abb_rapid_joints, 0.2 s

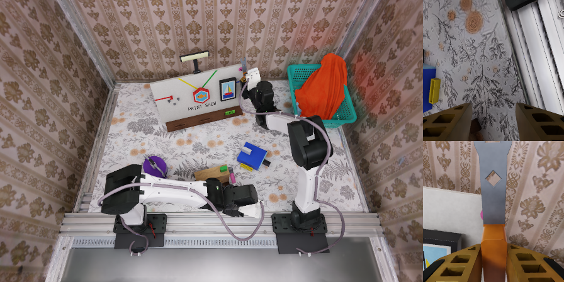R joints 17 117 72 39 3 -9, 566 -125 203, 96 27 -11, 28 -95 16, 18. L joints -88 96 63 -29 -10 28, 64 -89 92, 21 -44 -87, -90 26 -35, 38. Camera -165 4 949, 49 2 -87, 0 -100 -3
T_ROB_R: MoveAbsJ [16.7,116.8,71.9,39.1,2.8,-9.1], vmax, fine, tool0;
T_ROB_R: g_MoveTo 17.8;
T_ROB_L: MoveAbsJ [-87.9,96.4,63.4,-29.1,-10.4,27.6], vmax, fine, tool0;
T_ROB_L: g_MoveTo 38.0;

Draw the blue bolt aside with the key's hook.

T_ROB_R: MoveAbsJ [16.7,119.4,72.3,37.2,2.9,-9.9], vmax, fine, tool0;
T_ROB_R: g_MoveTo 4.2;
T_ROB_L: g_MoveTo 38.5;
